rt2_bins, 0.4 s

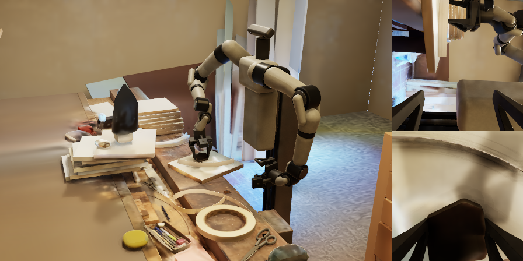R 251 -53 98, -4 13 -99, 98 -17 -6, 58. L 93 201 127, 29 -96 1, 6 3 100, 74. Camera 905 1704 913, -32 -88 -34, -94 34 0

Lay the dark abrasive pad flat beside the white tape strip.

0 129 129 129 128 128 128 36 128 128 128 128 128 128 46
